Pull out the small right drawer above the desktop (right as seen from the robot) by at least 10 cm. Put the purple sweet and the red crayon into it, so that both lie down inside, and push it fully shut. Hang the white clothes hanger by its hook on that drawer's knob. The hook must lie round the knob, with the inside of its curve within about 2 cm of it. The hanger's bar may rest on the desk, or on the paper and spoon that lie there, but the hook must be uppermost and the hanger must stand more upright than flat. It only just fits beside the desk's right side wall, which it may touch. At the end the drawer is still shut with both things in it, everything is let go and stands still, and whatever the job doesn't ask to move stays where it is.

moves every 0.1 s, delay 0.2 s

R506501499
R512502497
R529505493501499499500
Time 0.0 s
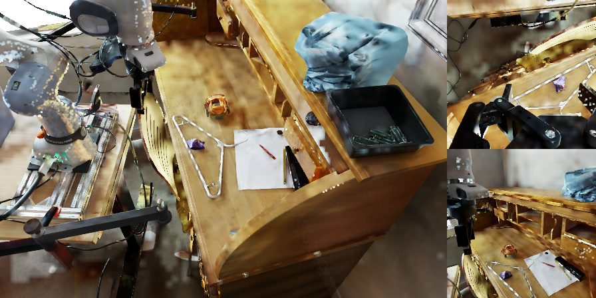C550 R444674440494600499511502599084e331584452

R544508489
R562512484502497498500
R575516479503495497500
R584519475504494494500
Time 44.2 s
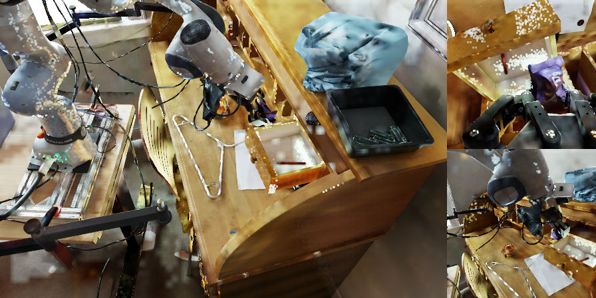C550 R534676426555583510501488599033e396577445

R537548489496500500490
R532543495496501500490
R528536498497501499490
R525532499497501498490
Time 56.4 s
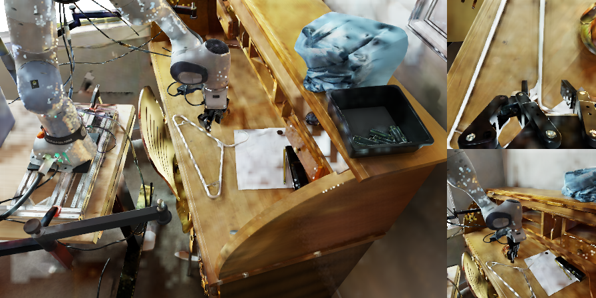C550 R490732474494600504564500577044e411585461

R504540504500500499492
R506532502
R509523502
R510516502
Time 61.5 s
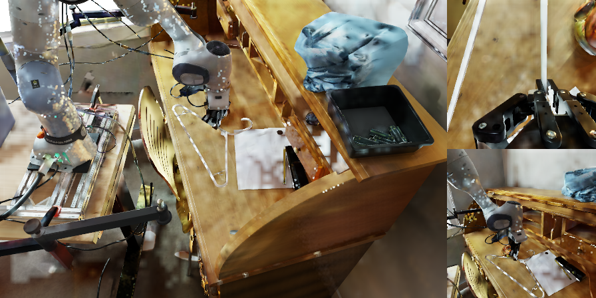C550 R493734475496600505564498577007e413586462

R495488497
R497492499
R498497500
hold
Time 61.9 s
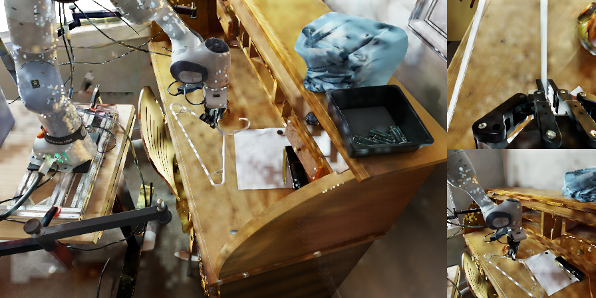C550 R491731474495600505564500577007e410584461

R501504500
R502504500
R503503500
R503503500
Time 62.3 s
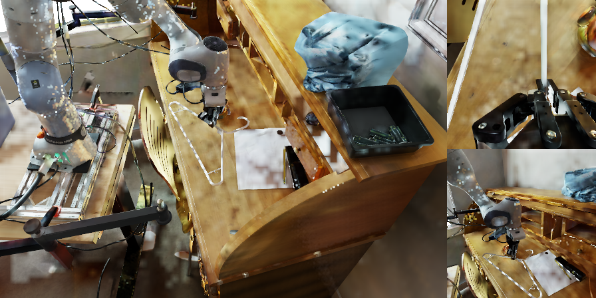C550 R490730474495600505564499576007e409584460

R503503500
R503503500
R503503500
R504502500
R504501500
R505501501
R505500501
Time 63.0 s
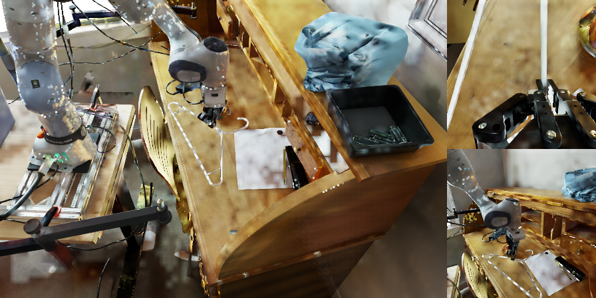C550 R489730474494600505564500577007e409584460

R503500501
hold
hold
hold
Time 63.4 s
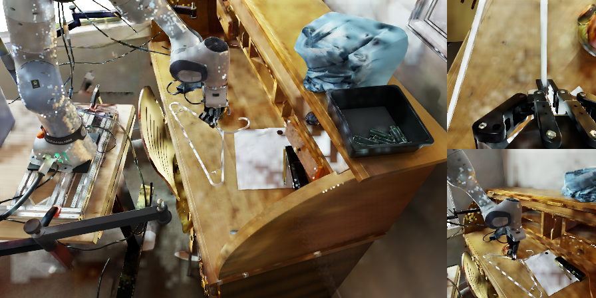C550 R491730474495600505564500577007e410584460

hold
R502497496502500499493
R505494492504500498493
R513486480510500494493
R519478470516500490493
R529469455522501484493
R535461444525502478493
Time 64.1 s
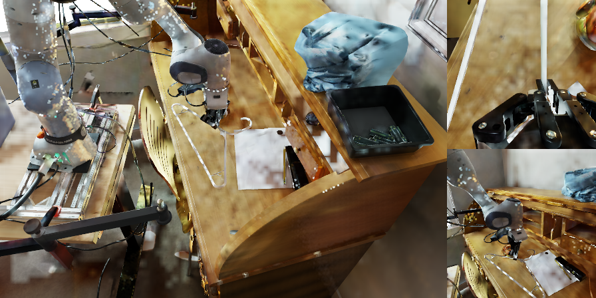C550 R493730471498600508565495576007e410584459

R539461439523505472493
R528469456516504477493
R531473458513505475493
R522481478508503482493
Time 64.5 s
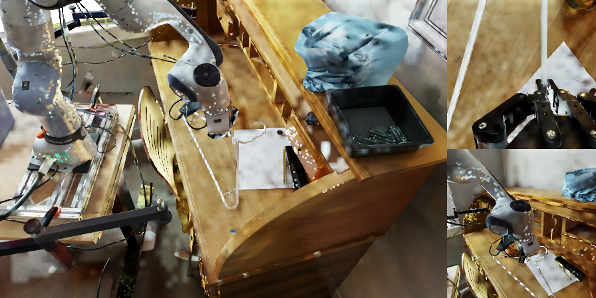C550 R505722454519594530564465569007e409583450

R529484474506507478493
R534488467505510474493
R528492472503509479493
R529499466500511478493
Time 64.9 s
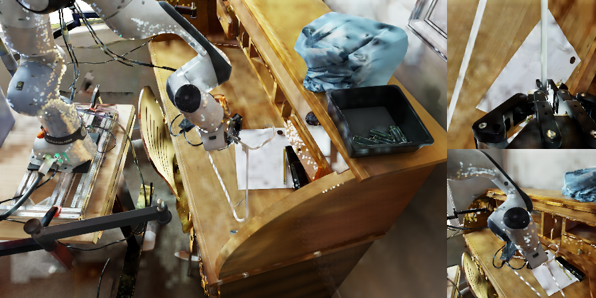C550 R513716444540584536558446560007e408582446

R532502464498513476493
R533505466496515475493
R531507467495515477493
R525507474496511483493
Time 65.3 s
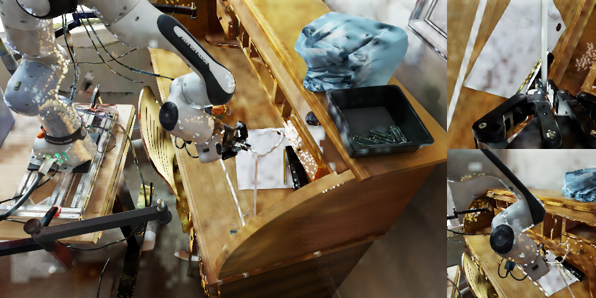C550 R521715434563571531551432552007e411584443

R520505480496508487493
R513501486497505492493
R508499492498503495493
R505497495499502497493
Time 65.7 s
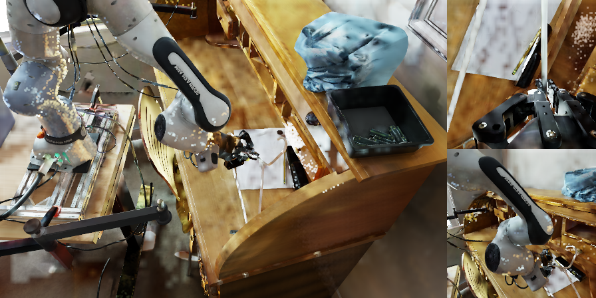C550 R527718428577561521545426549007e416587442

R504496496499502497493
R503497496
R502498496
R501499497
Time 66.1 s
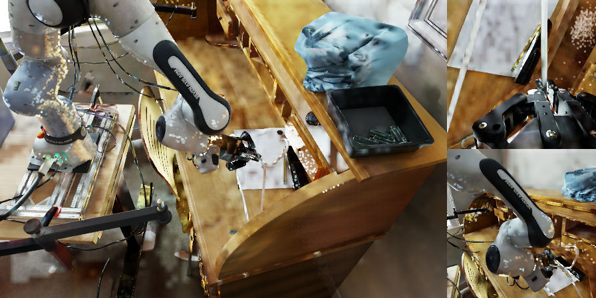C550 R528718427578559520544425549007e417588442

R500499497
R499500498
hold
hold
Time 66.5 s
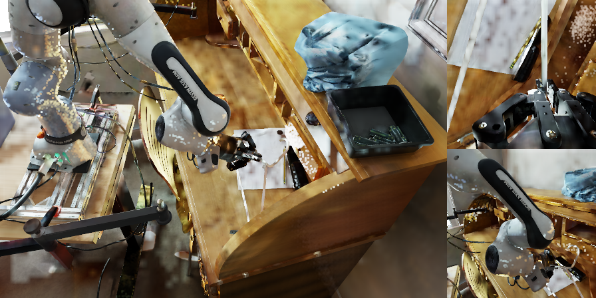C550 R529717426579558518544425549007e417588441

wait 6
R504502502
R510504502
R517506503500499501493
R524508504
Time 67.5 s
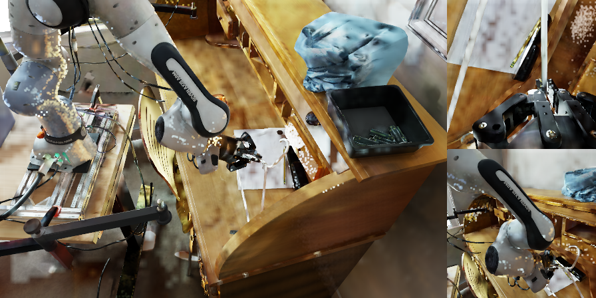C550 R529717426580558518543425549007e418588441

R528507505
R528507506
R523508505
R519509503
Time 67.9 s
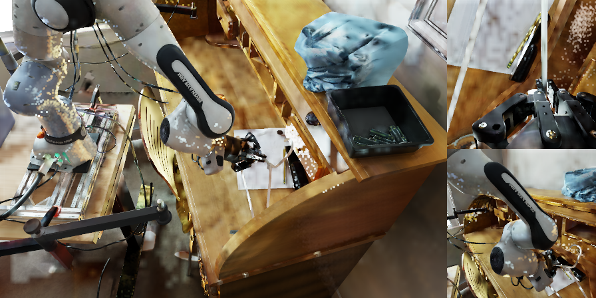C550 R533718427580557519542424550007e420590441

R513512501500501503493
R510513499500501503493
R507512499500501503493
R506510499
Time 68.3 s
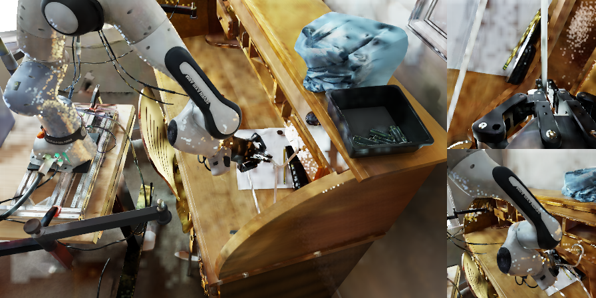C550 R537720428580556519541424550007e423593441

R506507499
R504506499
R504506499
R503506499
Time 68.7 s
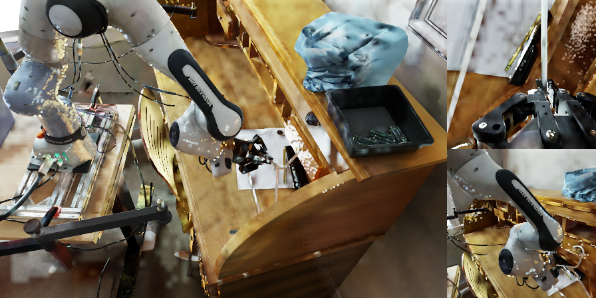C550 R538722427580557519541424550007e425594441

R503505499
R503505499
R503505500
R501505500
R500504501
R499503501
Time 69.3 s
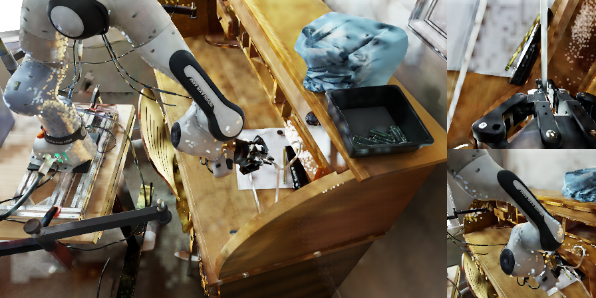C550 R539722427580557519542424550007e425595441

R498502501
R497502501
R497502501
R497502501
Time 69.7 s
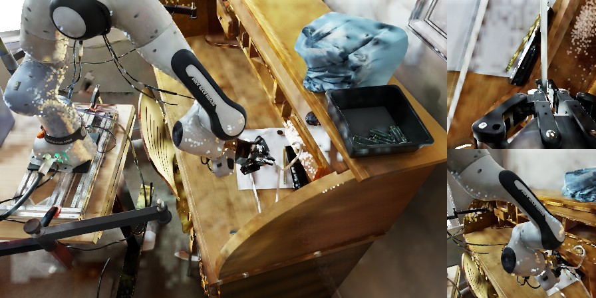C550 R540723427579558518543425549007e426595442

R497502501
R497502501
R497502501
R497501501
R497501501500499501517
R497501501500500501517
R498501502500500500517
R501497501501500499508
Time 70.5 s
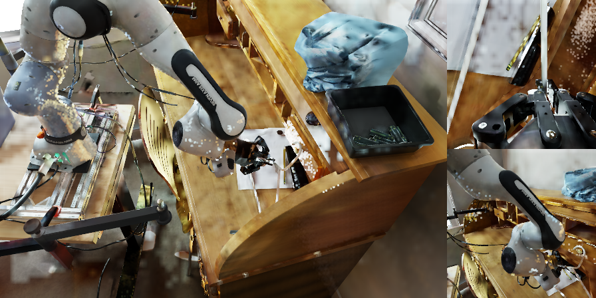C550 R539723427579559518544425550011e426595442

R504492499
R505490497
R505490497
R505490497
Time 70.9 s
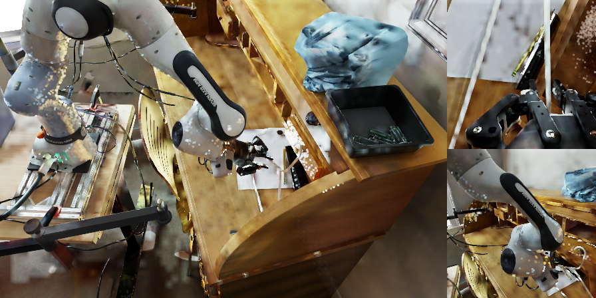C550 R538726428578560519545426550024e427596442

R504491498
R503494498
R501497499
R494496498
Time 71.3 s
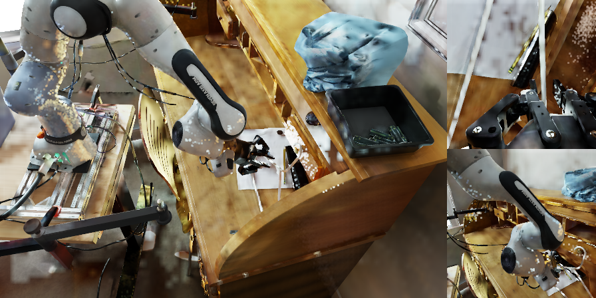C550 R539723427579559519544425550023e426595442

R488494498
R475485496500500500516
R463476495500499500516
R454469494500499500540
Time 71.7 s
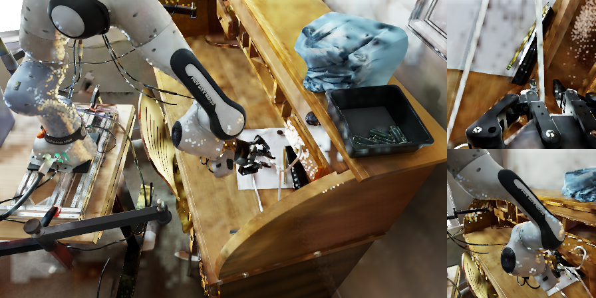C550 R539722426579558518544425549024e425594442

R448464493500499500538
R454468496500499500540
R462475499501499500534
R474485503501499500525
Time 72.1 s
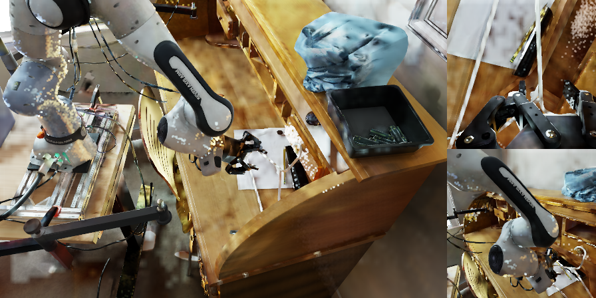C550 R529715423579559518544425550055e417588441

R483493505501499500516
R490498505500499500507
R493501504
R495501503
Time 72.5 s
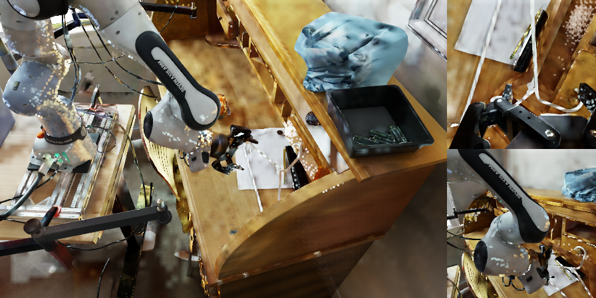C550 R523710422579558518544425549084e409583441

R496500503
R497500502
R498499502
R498499501
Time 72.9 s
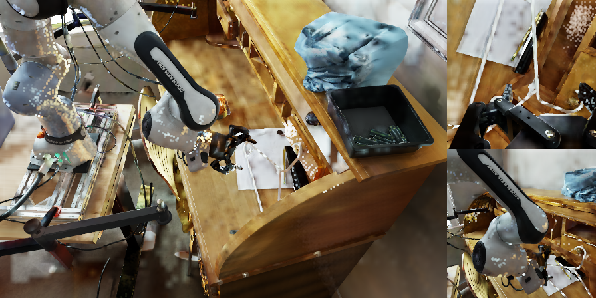C550 R522710422579558518544425549084e409583441

hold
hold
hold
hold
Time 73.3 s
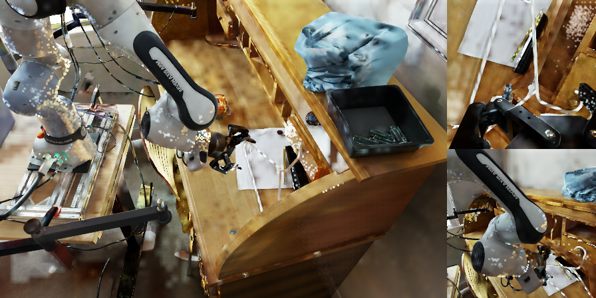C550 R521710423579558518544425549084e408583441

hold
hold
hold
hold
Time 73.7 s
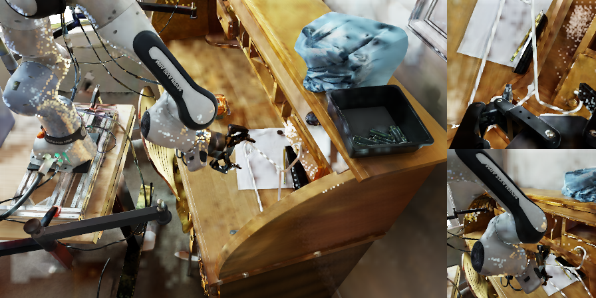C550 R521710423579558518544425550084e408583441

hold
hold
hold
hold
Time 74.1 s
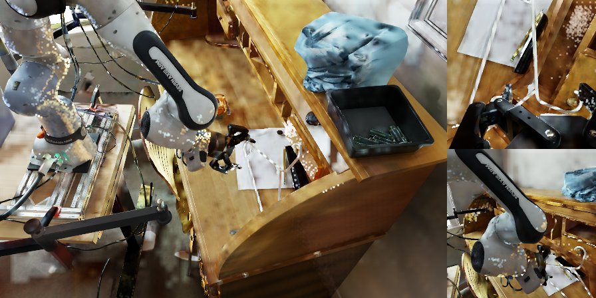C550 R521710423579558518544425550084e408583441

hold
hold
hold
hold
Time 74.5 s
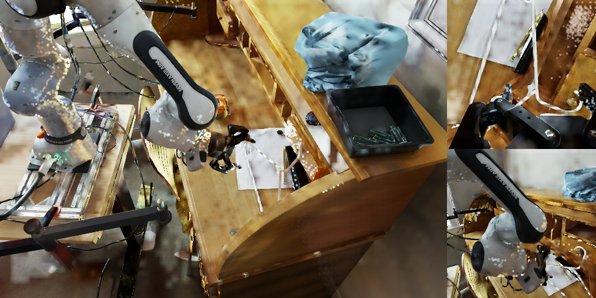C550 R521710423579558518544425550084e408583441

done
